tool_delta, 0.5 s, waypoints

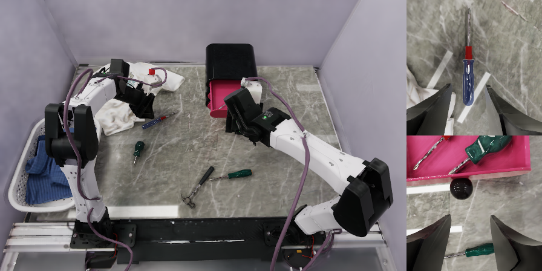R 137 689 447, 4 69 72, 100 0 -7, 55. L -189 784 561, 62 75 24, 52 -17 -84, 46. Camera 860, 2 86 50, 100 -2 0

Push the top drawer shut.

R556481566508521494501 L481497542500499500501
